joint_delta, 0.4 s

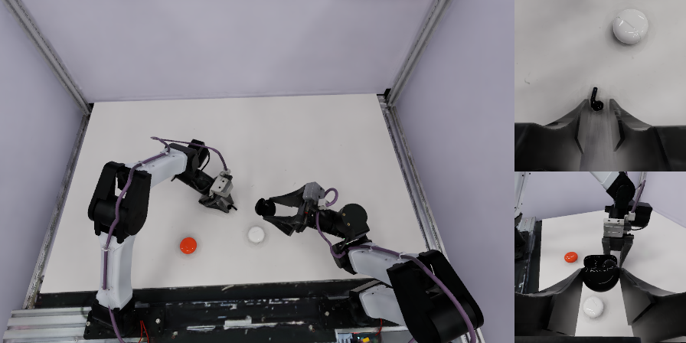R joints 19 74 12 72 -51 7, 234 -81 186, 33 94 11, 94 -33 0, 49. L joints -22 129 88 -55 58 97, 320 40 23, -37 -76 -53, -90 44 0, 28. Camera -83 -31 918, 50 -2 -86, -4 -100 0

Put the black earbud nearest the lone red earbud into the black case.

R500500500500500500458 L502501493514495494501
